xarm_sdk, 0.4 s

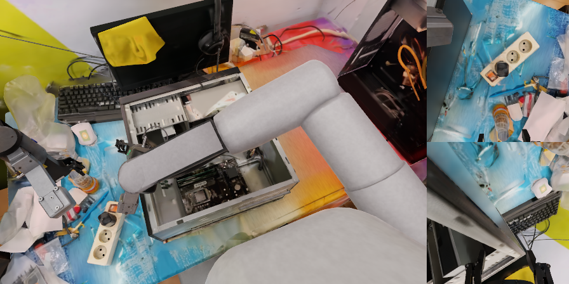R 487 157 208, 67 11 -73, 37 80 46, 62. L 443 337 228, -1 1 -100, -34 94 1, 59. Camera 119 68 832, 42 -18 -89, -39 -92 0
right.set_servo_cartesian([487.2, 157.1, 207.7, 147.6, 30.1, 137.4])
right.set_gripper_position(743)
left.set_servo_cartesian([443.1, 336.7, 228.4, 179.5, -0.5, -160.0])
left.set_gripper_position(717)

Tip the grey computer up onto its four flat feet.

right.set_servo_cartesian([497.5, 158.0, 198.5, 147.7, 30.0, 137.1])
right.set_gripper_position(748)
left.set_servo_cartesian([443.0, 336.8, 228.3, 179.5, -0.6, -160.0])
left.set_gripper_position(728)
